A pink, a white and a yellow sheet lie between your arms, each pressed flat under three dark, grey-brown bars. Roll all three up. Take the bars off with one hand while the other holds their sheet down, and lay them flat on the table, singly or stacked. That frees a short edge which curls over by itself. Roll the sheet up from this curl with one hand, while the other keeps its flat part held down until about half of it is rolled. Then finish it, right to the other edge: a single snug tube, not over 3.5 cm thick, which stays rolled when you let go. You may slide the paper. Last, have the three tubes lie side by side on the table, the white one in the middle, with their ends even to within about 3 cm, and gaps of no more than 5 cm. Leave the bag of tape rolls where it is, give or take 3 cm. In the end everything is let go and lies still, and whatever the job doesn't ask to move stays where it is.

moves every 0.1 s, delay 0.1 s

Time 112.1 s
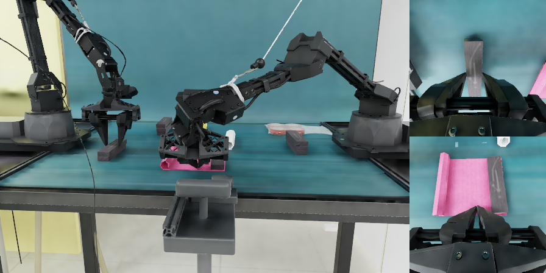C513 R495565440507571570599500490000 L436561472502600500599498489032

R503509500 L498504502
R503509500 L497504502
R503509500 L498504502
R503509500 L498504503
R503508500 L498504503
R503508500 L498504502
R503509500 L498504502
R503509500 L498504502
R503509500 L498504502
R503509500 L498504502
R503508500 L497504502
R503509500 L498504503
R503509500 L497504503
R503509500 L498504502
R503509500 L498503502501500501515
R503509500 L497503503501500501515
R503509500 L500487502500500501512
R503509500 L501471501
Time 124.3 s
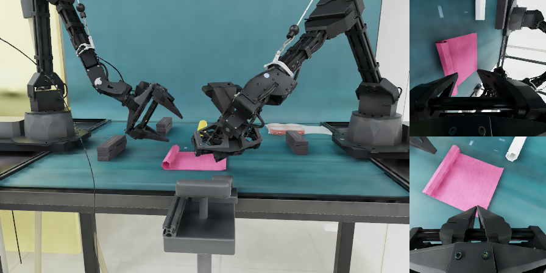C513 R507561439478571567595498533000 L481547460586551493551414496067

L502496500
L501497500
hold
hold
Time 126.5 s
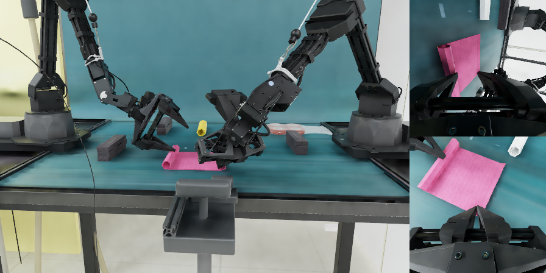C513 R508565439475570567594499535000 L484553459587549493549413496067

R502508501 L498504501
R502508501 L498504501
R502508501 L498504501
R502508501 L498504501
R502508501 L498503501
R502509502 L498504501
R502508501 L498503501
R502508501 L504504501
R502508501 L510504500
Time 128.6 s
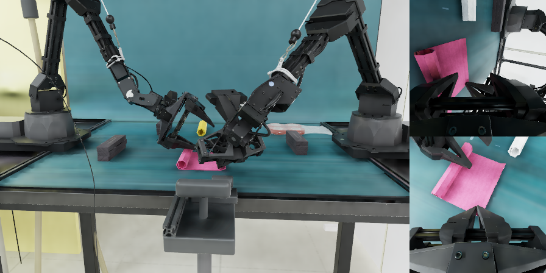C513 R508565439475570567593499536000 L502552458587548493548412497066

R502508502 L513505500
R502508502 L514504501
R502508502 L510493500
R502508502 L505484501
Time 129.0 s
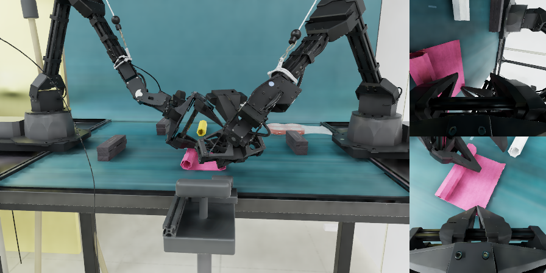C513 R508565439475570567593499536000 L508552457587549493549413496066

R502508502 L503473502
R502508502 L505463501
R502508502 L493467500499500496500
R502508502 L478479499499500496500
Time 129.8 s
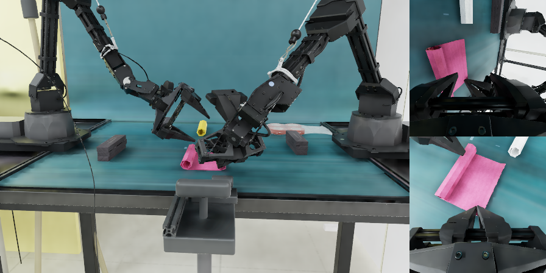C513 R508565439475570567593499536000 L496548460585552494552414496067

R502508502 L499509498
R502508502 L500514498
R502508502 L501516498
R502508502 L501516499
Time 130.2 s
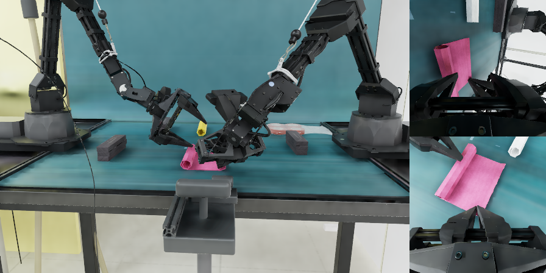C513 R508565439475570567593499536000 L496552459586551494551414496067

R502508502 L501508498
R502508502 L499505499
R502508502 L497505499
R502508502 L497506499
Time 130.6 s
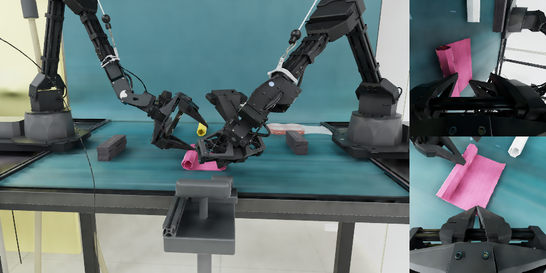C513 R508565439475570567593499536000 L497553459587549494548413496066

R502508502 L497506499
R502508502 L497506499
R502508502 L497505499
R502508502 L497505499
R502508502 L497505499
R502508502 L497505499
R502508502 L497505499
R502508502 L497505499
R502508502 L497505499
R502508502 L503506499500501504500
R502508502 L509506498501501506500
R502508502 L513507498501501507500
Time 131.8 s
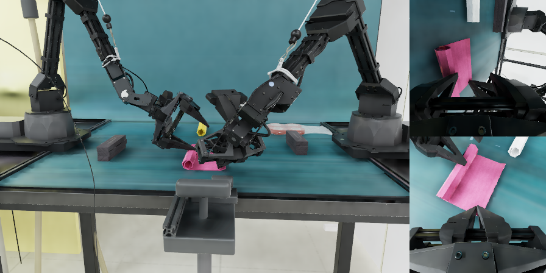C513 R508565439475570567593499536000 L499553459586550494550413496066

R502508502 L513508498501501507500
R502508502 L513508498501501506500
R502508502 L514506498501501505500
R502508502 L514506498501501504500
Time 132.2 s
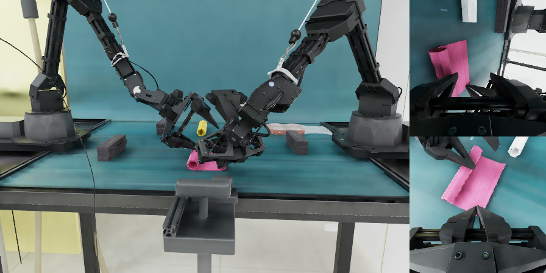C513 R508565439475570567593499536000 L504553458584554494554416496066

R502508502 L515506499
R502508502 L515506499
R502508502 L514506500
R502507501 L514506499
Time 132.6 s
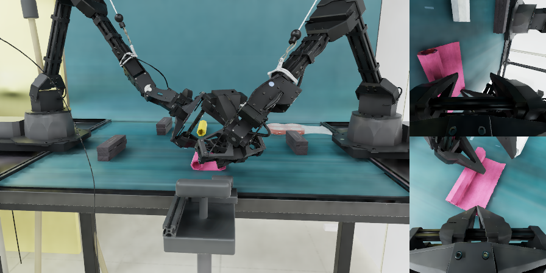C513 R508565439475570567593499536000 L511553457583555494555417495066

R502508502 L514506499
R502508502 L514506499
R502508501 L514507499
R502508502 L514505498
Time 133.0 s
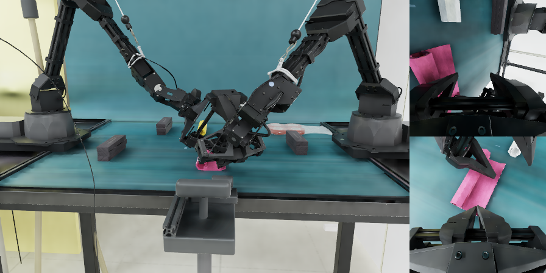C513 R508565439475570567593499536000 L517553457583555494555417495066

R502508502 L514505497
R502508502 L509494498
R502508502 L504482498
R502508502 L503471498
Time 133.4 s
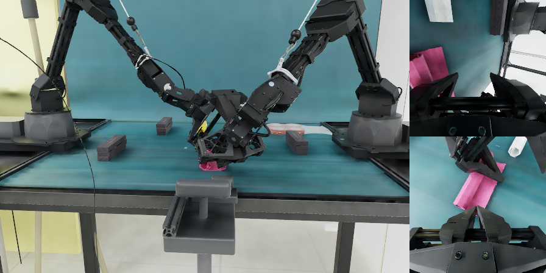C513 R508565439475570567593499536000 L521554456581558494557418494066

R502508502 L505461499
R502508502 L493463499497499496500
R502508502 L479471499497499495500
R502508502 L466482500499500496500
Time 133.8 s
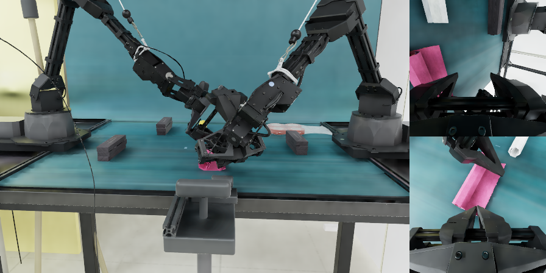C513 R508565439475570567593499536000 L517549458580559495559420496067

R502508501 L462487499500501497500
R502508501 L476494496500502497500
R501508502 L490500496501502497500
R502508502 L499506496501502497500
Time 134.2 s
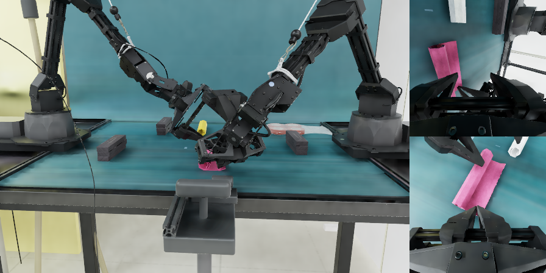C513 R508565439475570567593499536000 L509549458581559495559419496067

R502508501 L501511497
R501508502 L501514497
R501508502 L501514497
R502508501 L501507498
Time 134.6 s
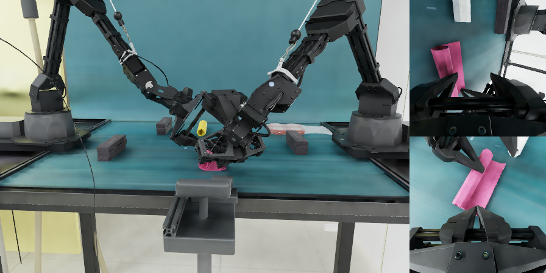C513 R508565439475570567593499536000 L510553458582556494556417496067

R502508502 L499506498
R501508502 L497506498
R501508502 L496506498
R501508502 L496507499
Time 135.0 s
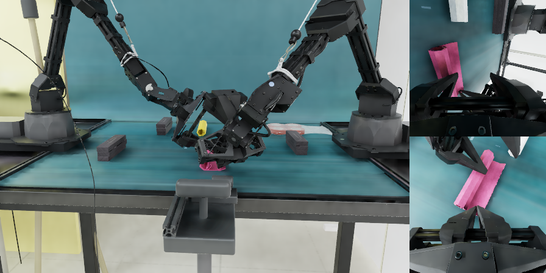C513 R508565439475570567593499536000 L511553457583555494555416496066

R502508501 L496507499
R502508502 L496506499
R501508502 L495506498
R502508502 L495506498
R502508502 L495506498
R501508502 L496506499
R501508502 L496506499
R501508502 L496506499
R501508502 L495506498
R501508502 L500506498
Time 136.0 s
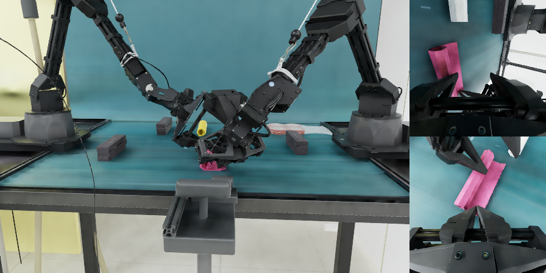C513 R508565439475570567593499536000 L511553457583555494555416496066

R501508502 L504506498
R501508502 L507506498
R502508502 L508506497
R502497502 L504507497
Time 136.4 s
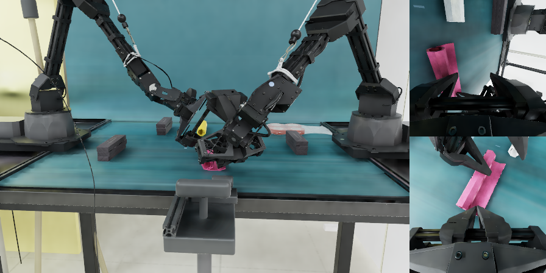C513 R508565439475570567593499536000 L514553457584555494554416496066

R502486502 L499507498501501503500
R509488504501494500500 L497506498
R515489505503487502500 L497506498
R517490505504481504500 L496506498
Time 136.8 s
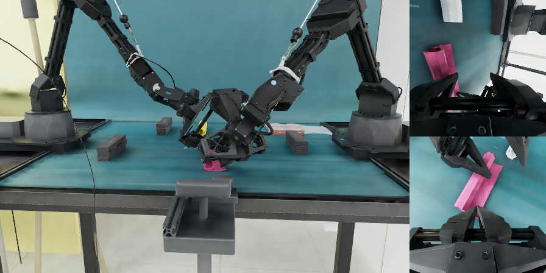C513 R510565440474569567592497539000 L515553457583555494555417496066

R518491502504479505500 L496506497
R510497502503486504500 L496506498
R502503501501493502500 L496506499
R496506502 L502505498501501500500
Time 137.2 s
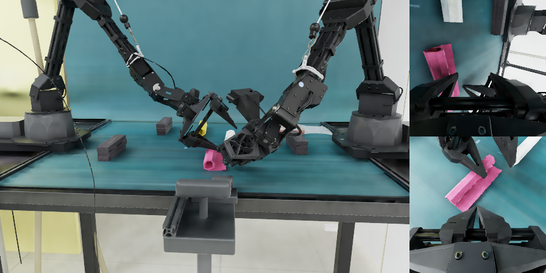C513 R516565441458565563582498557000 L515553457583555495555417497066

R495509502 L507504497501501498500
R497508504 L511503495501501496500
R499506504 L511503495500501497500
R500506503 L512504496
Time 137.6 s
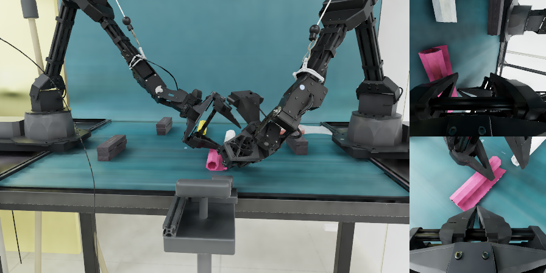C513 R515565440456565562581499558000 L518552457585552495552414496066

R500506503 L513503496500501499500
R500506503 L512505496
R500506503 L511506496
R500506503 L512505497
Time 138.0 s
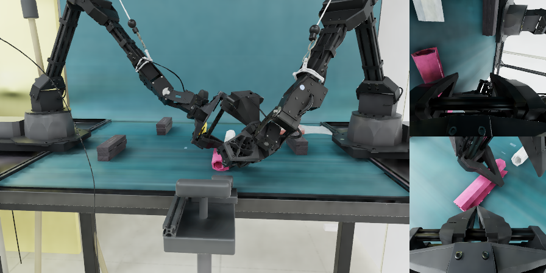C513 R514565440456565562581499558000 L524552456587549495549413497066

R500506503 L511505496
R500506503 L508494497
R500506503 L504483497
R500506503 L503471498
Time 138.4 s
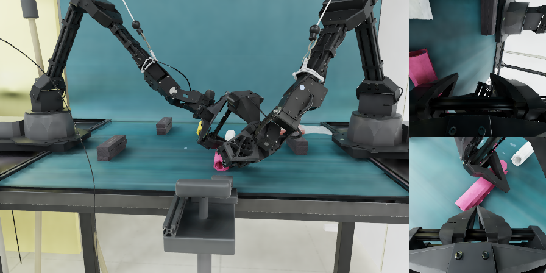C513 R514565440456565562581499558000 L527552455586551494551414495066

R500506503 L504461498
R500506503 L492463499498500497500
R500506503 L478470499498500495500
R500506503 L466482500499500496500
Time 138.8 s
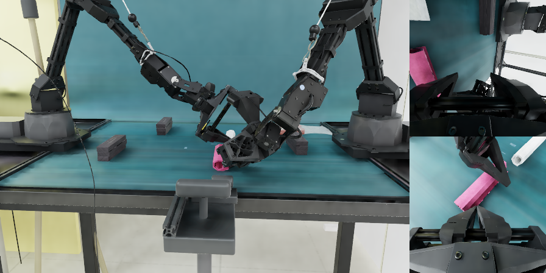C513 R514565440456565562581499558000 L525548456584554495554416496067

R500506503 L461488499501502496500
R500506503 L475493496500502497500
R500506503 L490499495500502497500
R500506503 L499504496500502497500
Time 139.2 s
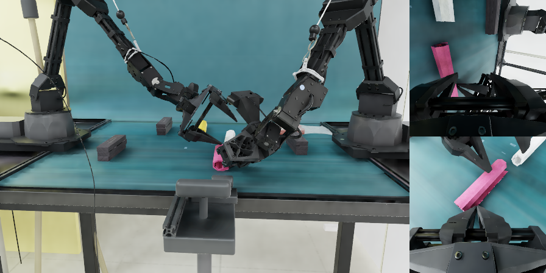C513 R514565440456565562581499558000 L515548457585553495553415497067

R500506503 L501509497
R500506503 L502513498
R500506503 L502513498
R500506503 L502506498
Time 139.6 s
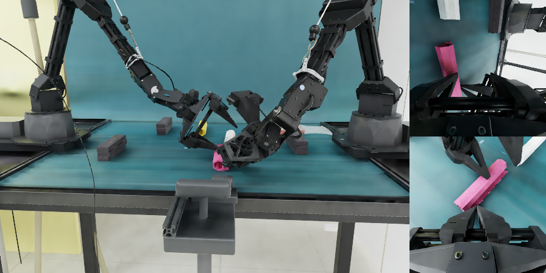C513 R514565440456565562581499558000 L516552456586551494551414496067

R500506503 L499505498
R500506503 L498505498
R500506503 L498505498
R500506503 L498505498
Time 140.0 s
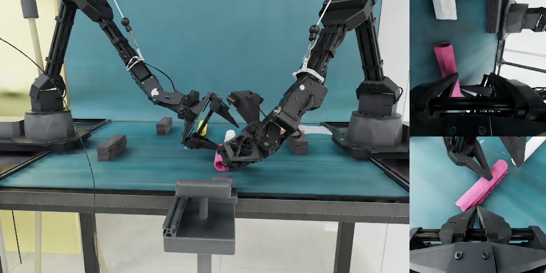C513 R514565440456565562581499558000 L517552456587549494549413496066

R500506503 L497505498
R500506503 L497506498
R500506503 L497505498
R500506503 L497506498
R500506503 L497506498
R500506503 L497506498
R500506503 L497506498
R500506503 L497506498
R500506503 L501506498
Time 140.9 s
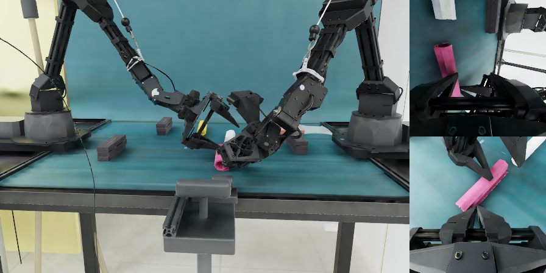C513 R514565440456565562581499558000 L517552456587549494549413496066

R500506503 L507506498
R500506503 L510506497
R500506503 L511507497
R507497503 L511506497
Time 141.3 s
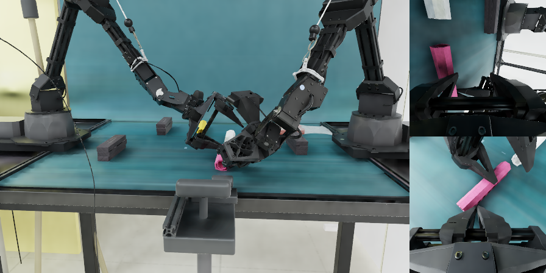C513 R514565440456565563581499558000 L520552456587549493549413497066

R513488503 L512505498
R518480503 L513505498
R519472500 L512506499
R512478498 L508495500
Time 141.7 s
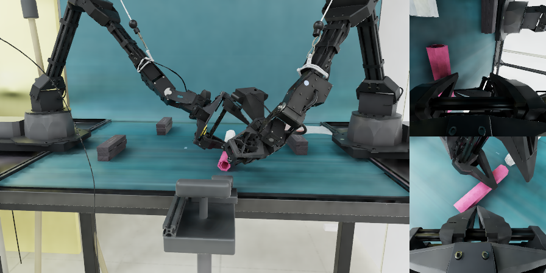C513 R519563441458565563582498557000 L525552454587549493549413497066

R506487499 L503485501
R502493501 L501474501
R501494502 L503464501
R500495502 L506465501499499497500
